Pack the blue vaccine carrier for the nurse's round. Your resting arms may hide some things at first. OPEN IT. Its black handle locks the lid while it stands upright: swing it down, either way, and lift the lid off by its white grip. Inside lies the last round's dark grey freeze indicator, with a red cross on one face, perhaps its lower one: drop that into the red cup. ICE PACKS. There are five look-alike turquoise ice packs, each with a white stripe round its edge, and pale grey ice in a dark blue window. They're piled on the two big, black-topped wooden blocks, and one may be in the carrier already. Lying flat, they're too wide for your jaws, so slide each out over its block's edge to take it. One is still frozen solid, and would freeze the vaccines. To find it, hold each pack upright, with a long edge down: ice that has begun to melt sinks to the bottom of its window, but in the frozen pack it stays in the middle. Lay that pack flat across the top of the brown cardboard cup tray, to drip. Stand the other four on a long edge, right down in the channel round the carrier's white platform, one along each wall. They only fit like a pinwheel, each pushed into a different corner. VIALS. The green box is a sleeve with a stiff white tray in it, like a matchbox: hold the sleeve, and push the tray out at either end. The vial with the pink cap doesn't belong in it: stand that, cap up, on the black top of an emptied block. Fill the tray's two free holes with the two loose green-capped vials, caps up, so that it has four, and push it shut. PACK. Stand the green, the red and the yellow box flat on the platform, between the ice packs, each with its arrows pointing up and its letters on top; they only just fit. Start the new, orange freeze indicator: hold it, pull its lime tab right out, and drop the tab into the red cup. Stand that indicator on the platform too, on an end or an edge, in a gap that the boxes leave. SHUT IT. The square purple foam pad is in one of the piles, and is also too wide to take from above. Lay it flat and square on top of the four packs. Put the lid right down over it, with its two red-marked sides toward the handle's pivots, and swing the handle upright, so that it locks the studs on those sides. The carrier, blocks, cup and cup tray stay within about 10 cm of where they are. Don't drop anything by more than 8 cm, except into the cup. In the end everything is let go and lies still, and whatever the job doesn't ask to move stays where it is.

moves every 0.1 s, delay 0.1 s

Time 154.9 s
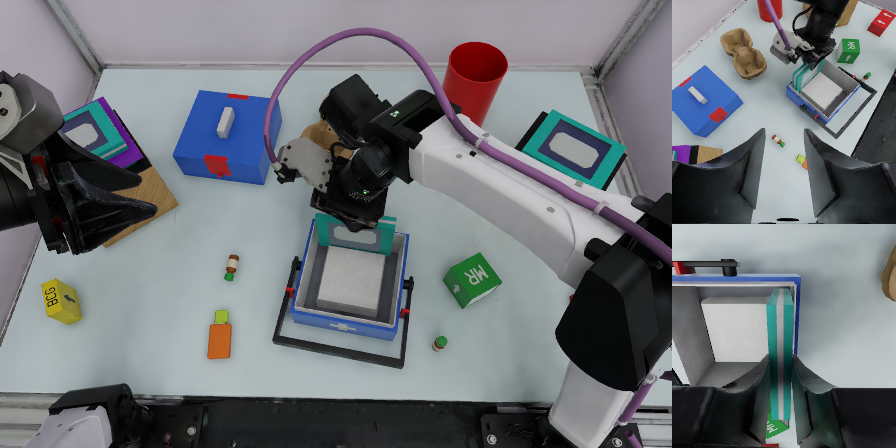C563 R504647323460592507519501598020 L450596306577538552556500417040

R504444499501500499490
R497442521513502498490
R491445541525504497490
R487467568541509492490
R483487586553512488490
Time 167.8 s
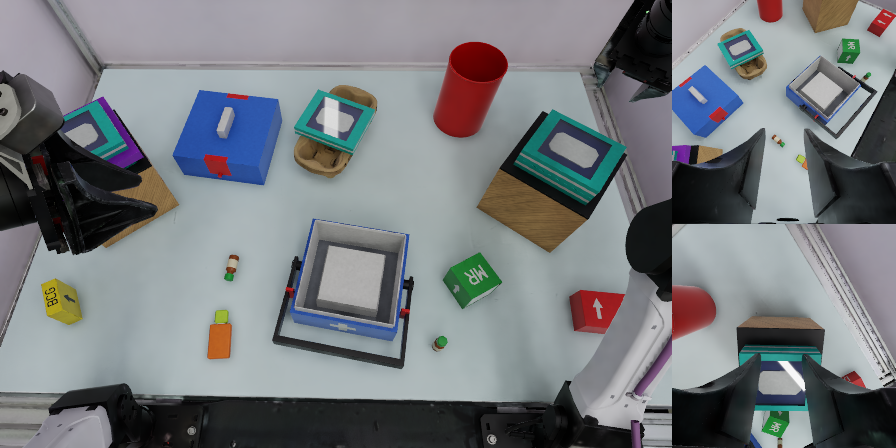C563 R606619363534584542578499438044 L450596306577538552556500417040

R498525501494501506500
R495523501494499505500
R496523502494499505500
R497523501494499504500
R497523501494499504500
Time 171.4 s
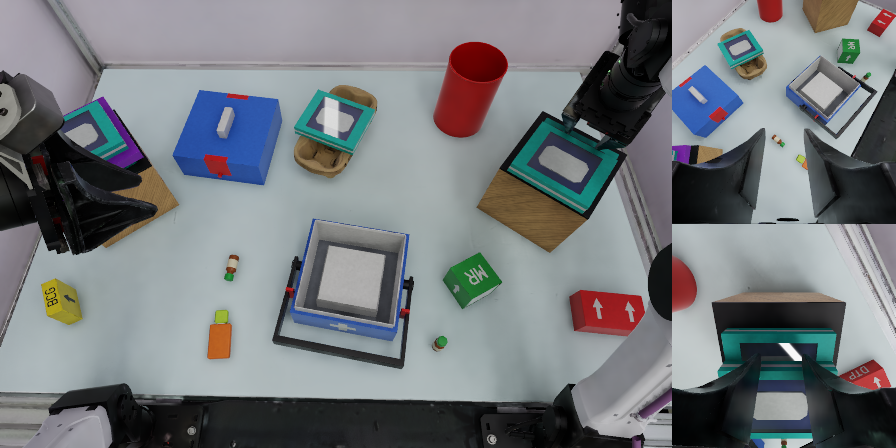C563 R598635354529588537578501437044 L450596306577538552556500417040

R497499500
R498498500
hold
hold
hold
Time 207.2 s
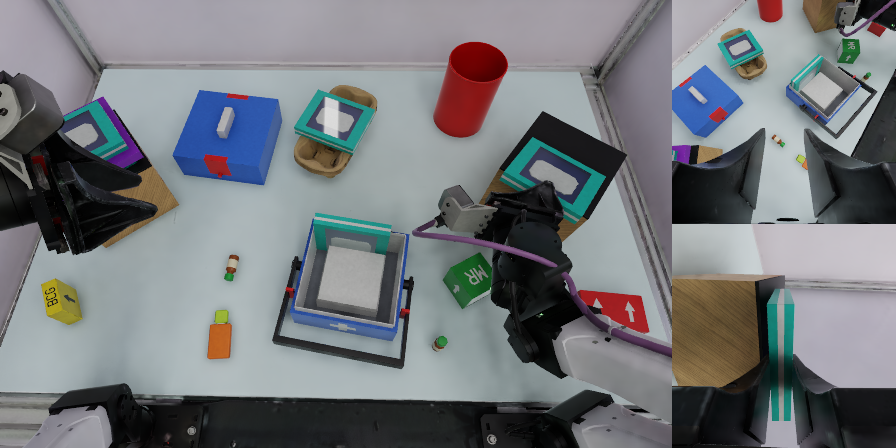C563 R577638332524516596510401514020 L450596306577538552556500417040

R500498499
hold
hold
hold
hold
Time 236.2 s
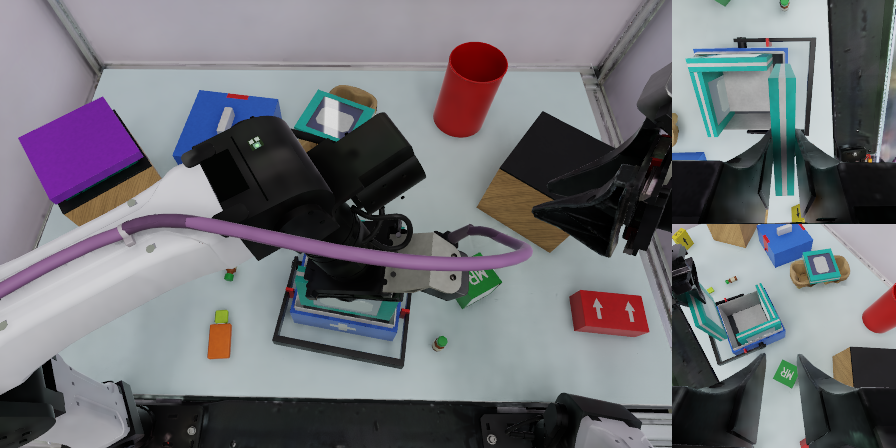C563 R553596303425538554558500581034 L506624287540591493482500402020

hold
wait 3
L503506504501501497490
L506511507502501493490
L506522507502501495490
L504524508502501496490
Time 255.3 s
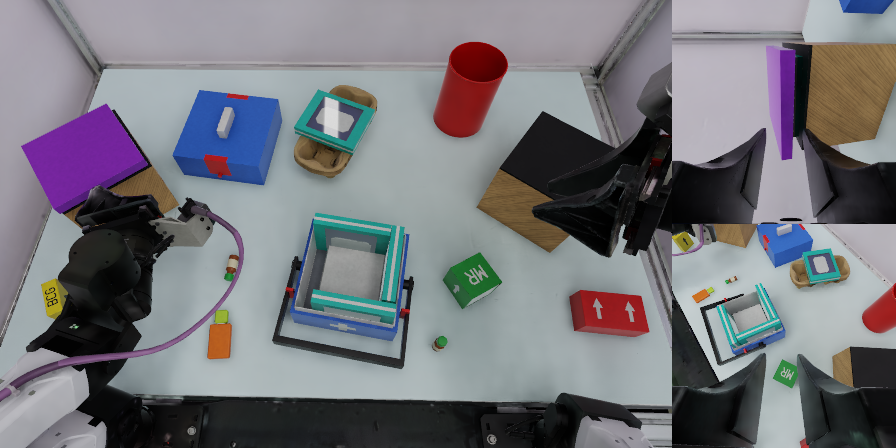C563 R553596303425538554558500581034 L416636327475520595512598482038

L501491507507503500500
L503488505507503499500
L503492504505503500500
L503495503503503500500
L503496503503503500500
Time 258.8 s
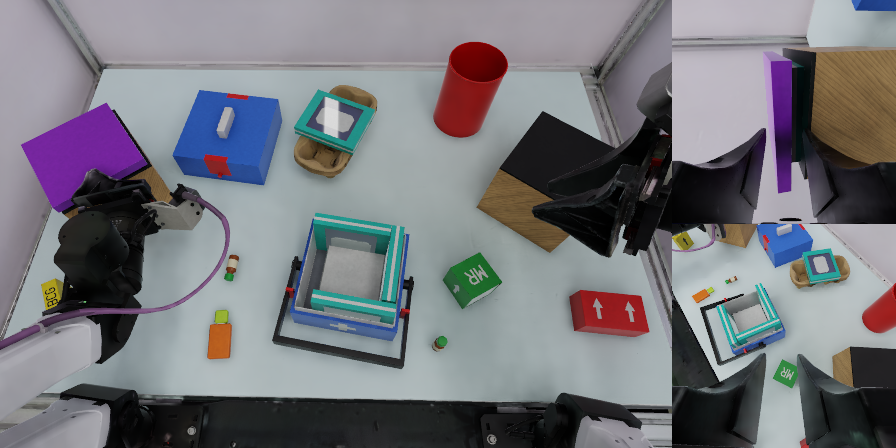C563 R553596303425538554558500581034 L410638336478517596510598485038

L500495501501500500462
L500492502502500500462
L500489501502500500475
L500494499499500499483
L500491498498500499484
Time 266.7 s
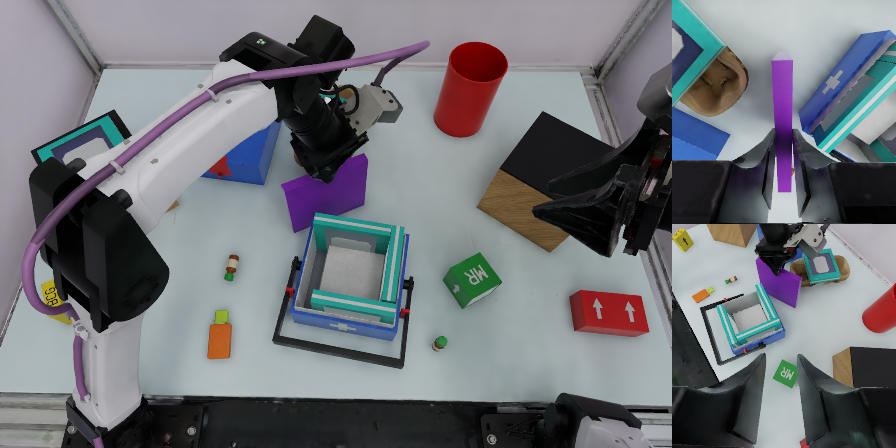C563 R553596303425538554558500581034 L497645343538591516541499409016

L501501503
L501501503
L501501503
L501501503
L502501502
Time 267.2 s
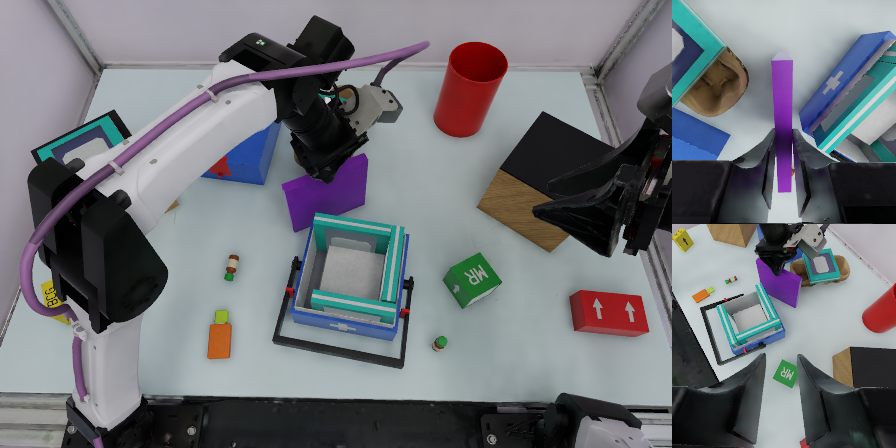C563 R553596303425538554558500581034 L497645343538591516541499409016

L502501502
L502501502
L501501503
L501501503
L501500502
L501501502
hold
L498501498
L497502496498500502490
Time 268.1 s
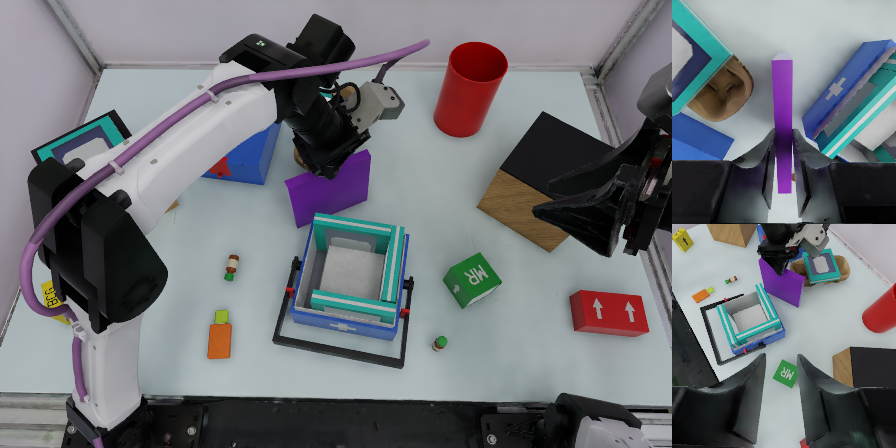C563 R553596303425538554558500581034 L499644344540590519541501409016

L496502495497500503490
L496502495497500503490
L496502495497500502525
L497501497498500502525
L498500499499500501523
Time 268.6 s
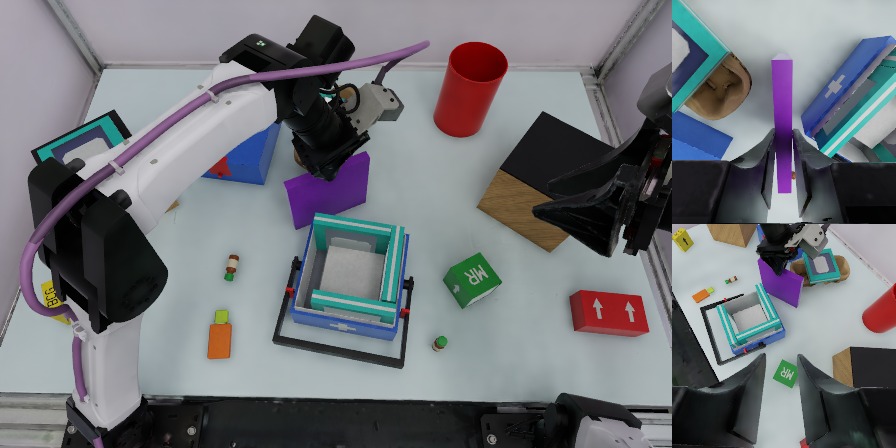C563 R553596303425538554558500581034 L498645343539591517541500409027

hold
hold
hold
hold
L500499501
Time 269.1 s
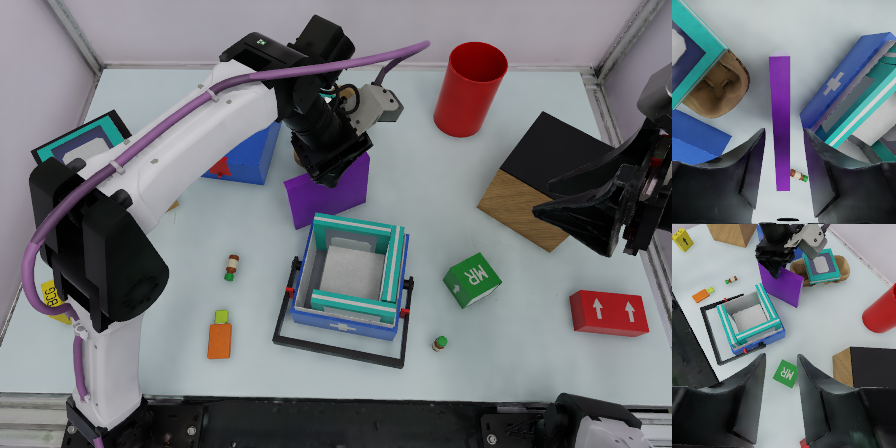C563 R553596303425538554558500581034 L497645343538591516541499409040

L500497500
L498489498499500501500
L497483495
L496473495
L495469494
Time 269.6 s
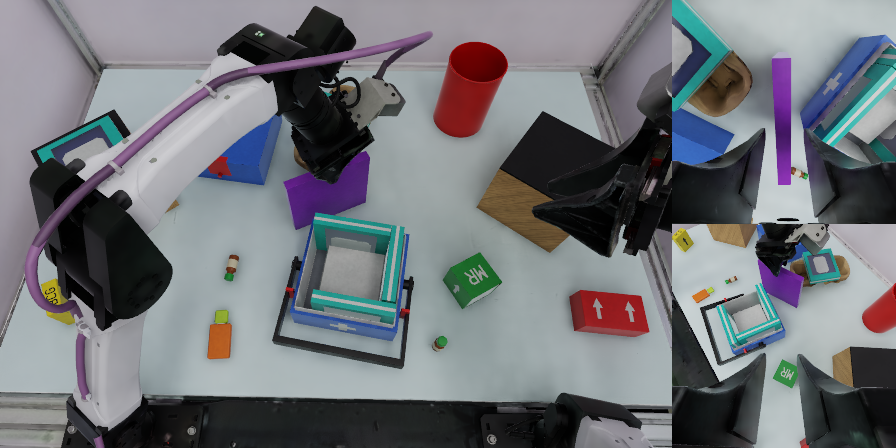C563 R553596303425538554558500581034 L498641343539591517541500409040

L497474497
L498483499499500501500
L497496496497500502500
L495504494496500503500
L497503495497500502500
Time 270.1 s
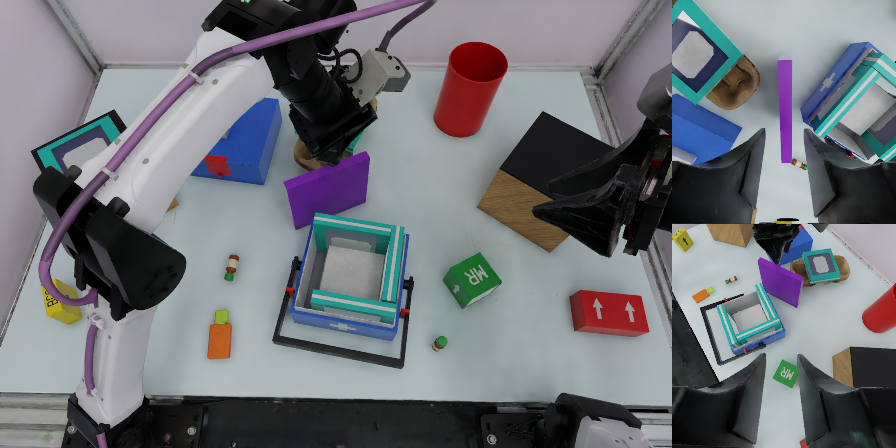C563 R553596303425538554558500581034 L498631344539590518540501409040

L498502497
L499501498
hold
hold
hold
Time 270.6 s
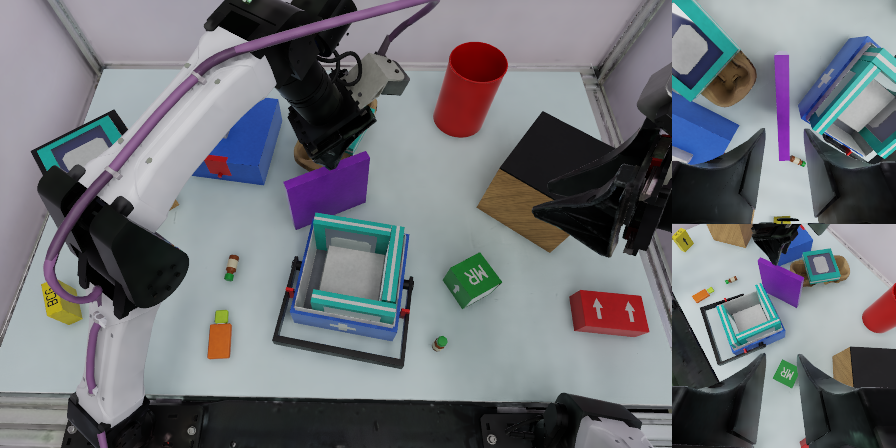C563 R553596303425538554558500581034 L498632343538591516540499409040

L488496505502492499500
L477492511503485499500
L450487515504473498500
L427474522506462497500
L410466524508455496500
L406463525510452496500
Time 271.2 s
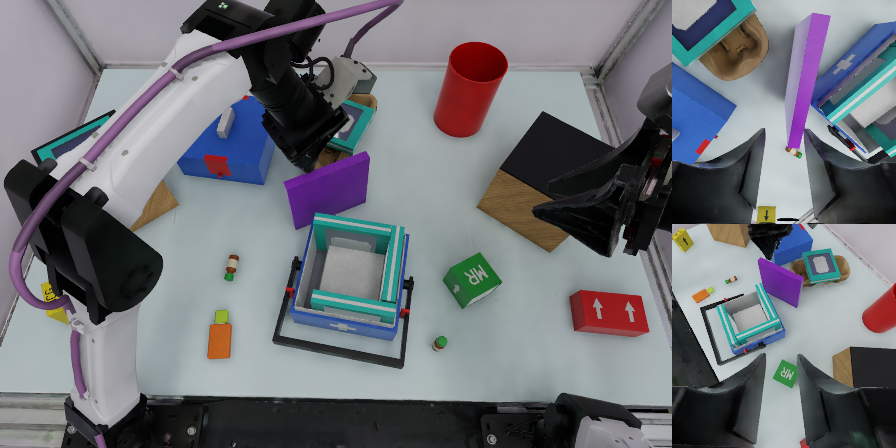C563 R553596303425538554558500581034 L480633347530592523563499422040

L408473522509452497500
L410483519506453497500
L411488521506453498500
L409488523507452498500
L408489519506452499500
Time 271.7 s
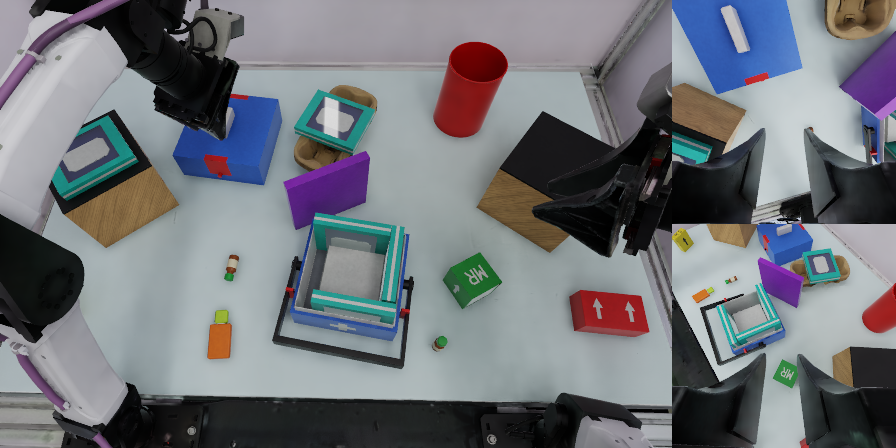C563 R553596303425538554558500581034 L448628354515591539593501463040

L408490513505452499500
L408491512505452499500
L408492514505452500500
L410497515505454500500
L411507514503455500500
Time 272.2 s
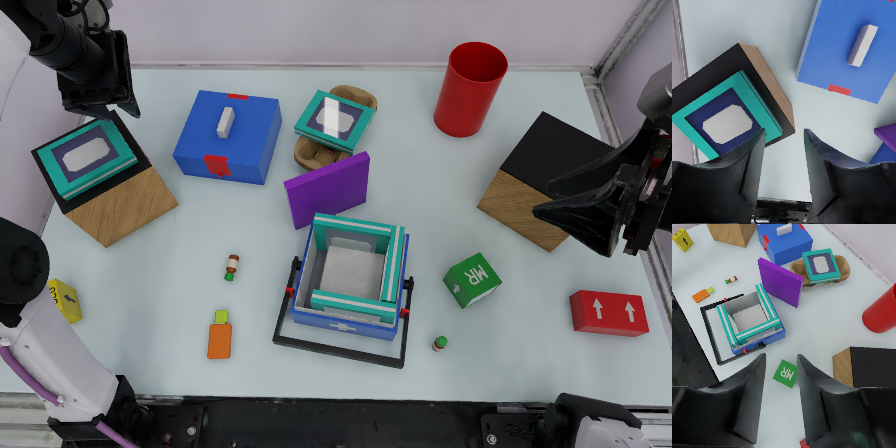C563 R553596303425538554558500581034 L413625360491589545598501518040

L423512510501460499500
L433510509501465500500
L454507506501475500500
L470505504501483500500
L483502500501489500500
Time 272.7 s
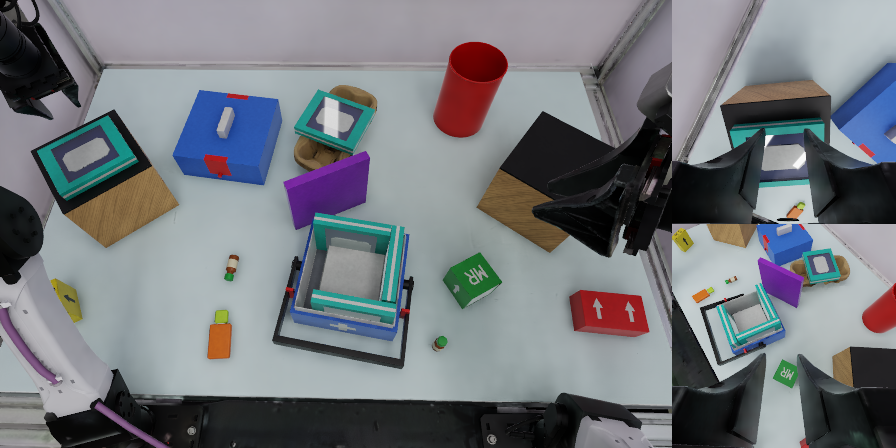C563 R553596303425538554558500581034 L388630366474589539583500555040

L489499499501492501500
L491498498501494501500
L491498498501494501500
L491497499501495502500
L491498499501495502500
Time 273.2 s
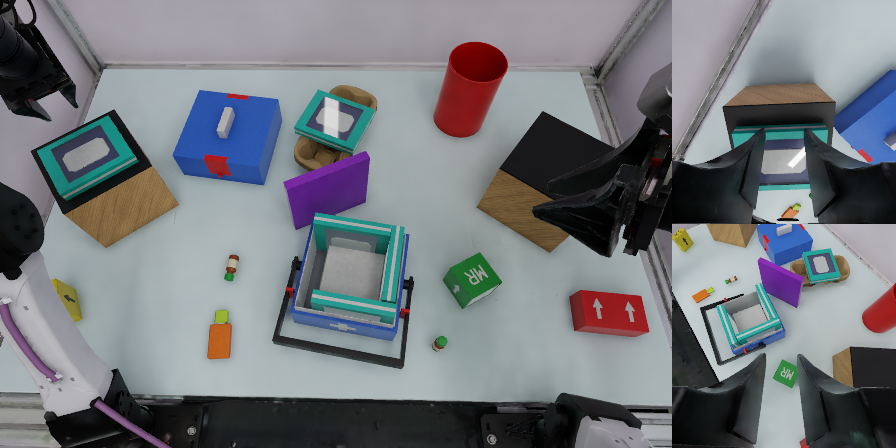C563 R553596303425538554558500581034 L386631366474589537581499558040

L492498499501496502500
L494499499501497501500
L496499500
hold
hold
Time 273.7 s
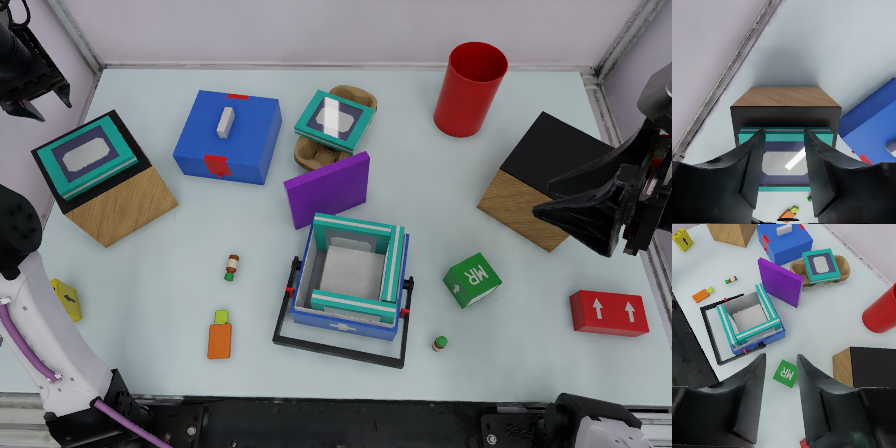C563 R553596303425538554558500581034 L384630365471588537579500562040

hold
hold
hold
hold
hold
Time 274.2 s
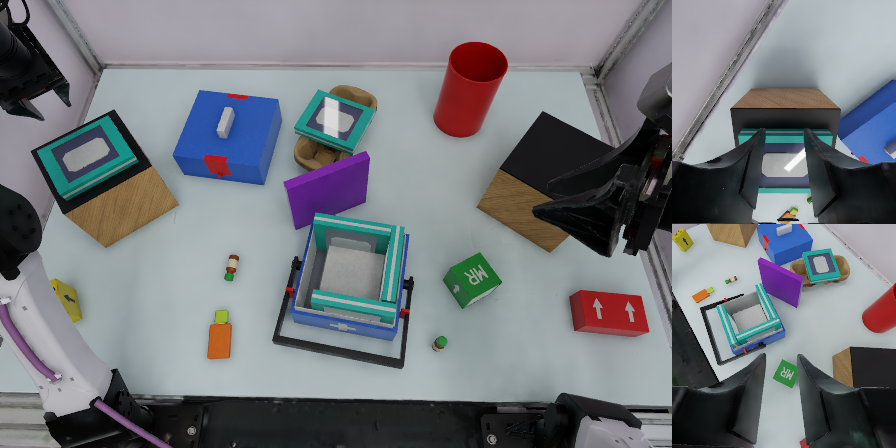C563 R553596303425538554558500581034 L384630366471588537579500562040

L501504504502501500500
L500508509505502501500
L501516508505502501500
L501513507506502502500
L506503502507501502500
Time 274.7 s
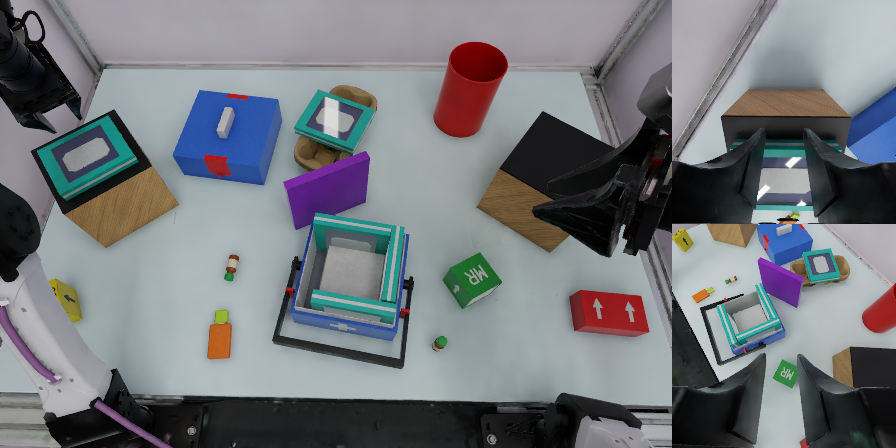C563 R553596303425538554558500581034 L384640366472590534579501562040

L510495497508501502500
L516488489507501502500
L520487482505500501500
L524489479503501501500
L527492477
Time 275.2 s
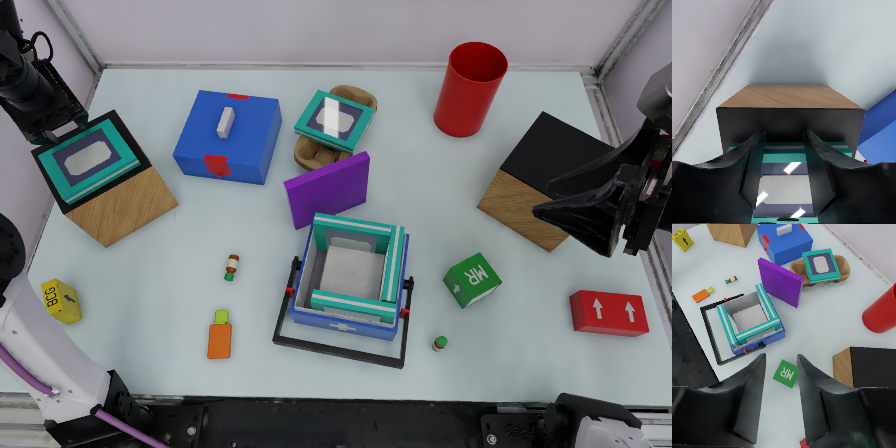C563 R553596303425538554558500581034 L386642361470588538578500562040

L524496477500502499500
L521499478498502498500
L515500486498501498500
L512500491498501499500
L510500494497502499500
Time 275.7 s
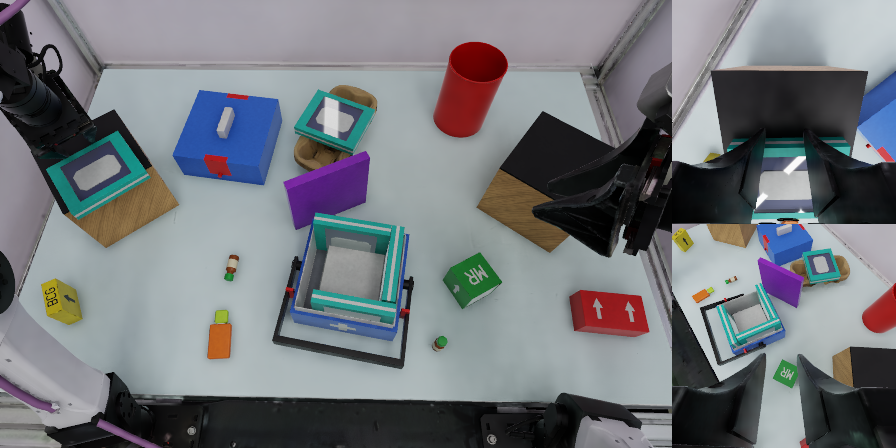C563 R553596303425538554558500581034 L392641354470587539579500562040

L510500494497502499500
L509500494497502498500
L509500494497502498500
L509499494498502498500
L507499495
L505499496
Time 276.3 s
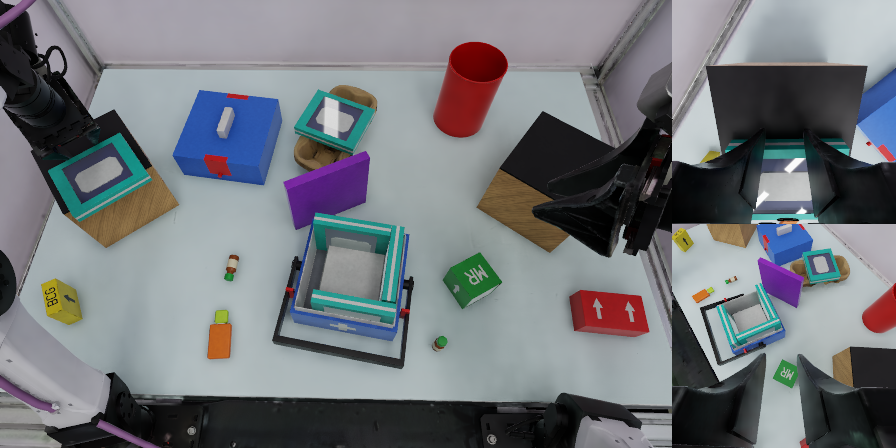C563 R553596303425538554558500581034 L393641354470588538579500561040

L503499497
L502499499
hold
hold
hold
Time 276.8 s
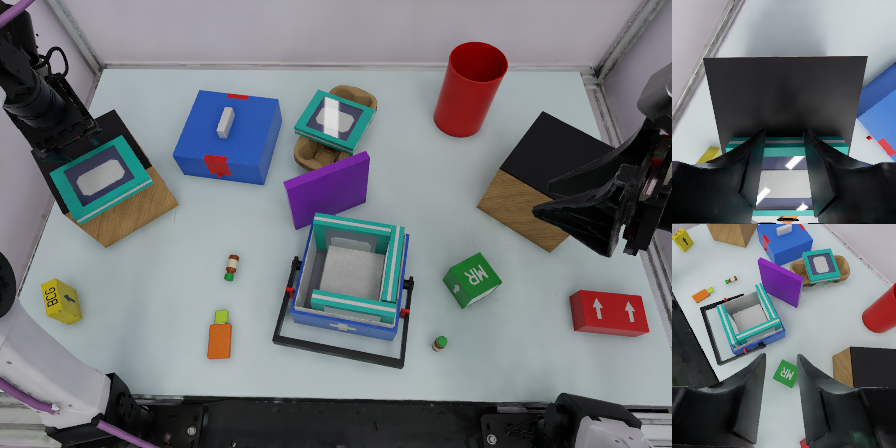C563 R553596303425538554558500581034 L394641353472588537580500561040

hold
L497485500500501501500
L496470499499502502500
L499452504502510510500
L502439511506518517500
L513451510508533530500
L520458508510543542500
L524465500512547550500
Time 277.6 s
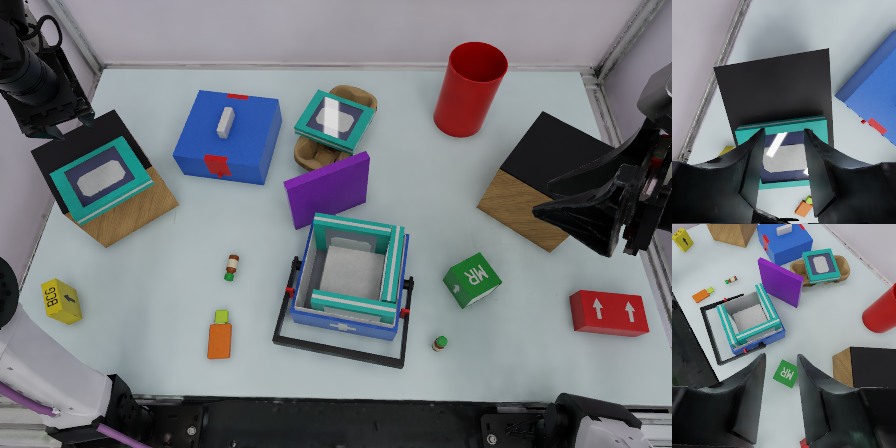C563 R553596303425538554558500581034 L399628353471584546590508543040

L523466499515547554500
L519467497518543558500
L518469493520540560500
L516471483522536562500
L516470476524532563500
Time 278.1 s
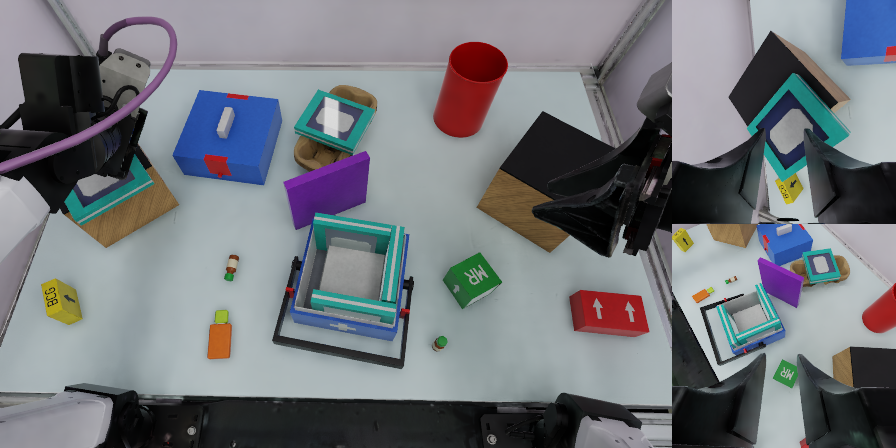C563 R553596303425538554558500581034 L416627340470556577576563483040

L514477465527527561500
L514483456529523559500
L504501470525515544500
L496512488520507530500
L488511505513499516500
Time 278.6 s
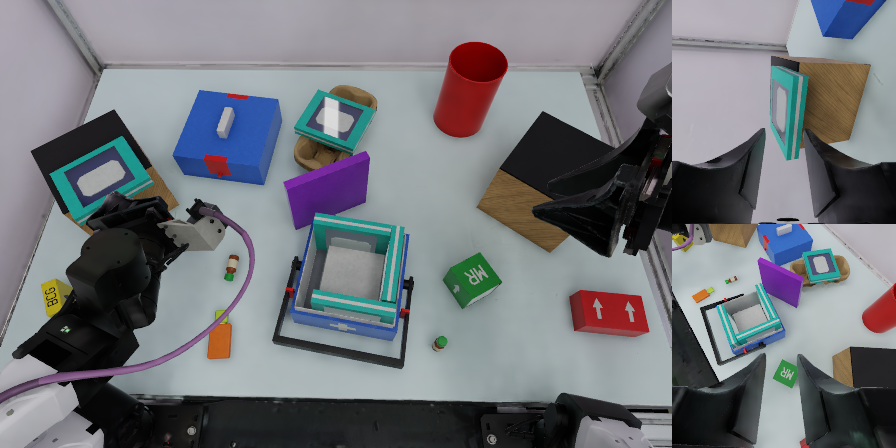C563 R553596303425538554558500581034 L423636323483522596518597481040

L487511509506496509500
L490494509507496503500
L494481508510497499500
L497481507509498499500
L497486506507498500500
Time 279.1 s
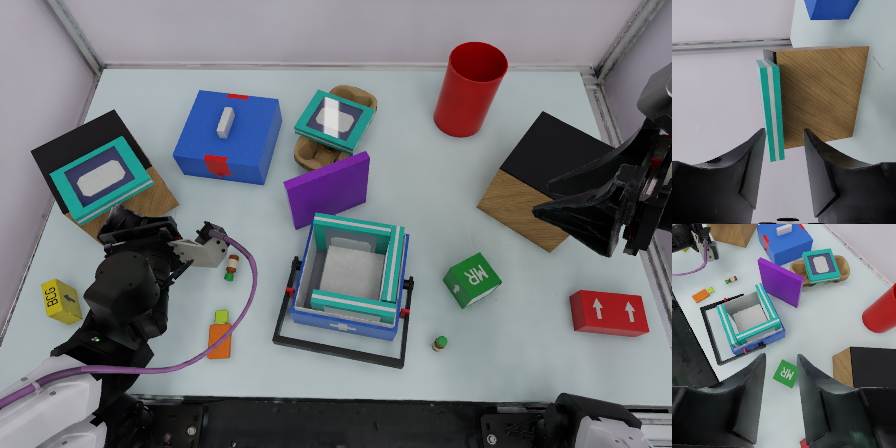C563 R553596303425538554558500581034 L420643324479521595510598481040

L497489505505498500500
L497490504505498500500
L497492503504498500500
L498492503504499500500
L499494502
